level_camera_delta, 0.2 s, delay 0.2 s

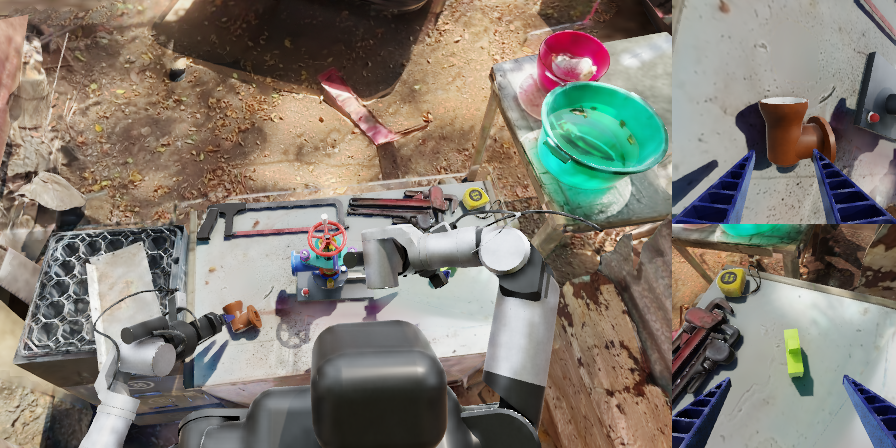R 240 1030 420, 62 70 36, 46 5 -89, 103. L -312 1134 274, 34 80 49, 79 -52 31, 55. Camera 1204, -1 90 44, 100 2 0

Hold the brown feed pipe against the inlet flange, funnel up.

R515539495498492492501 L500500500500500500501
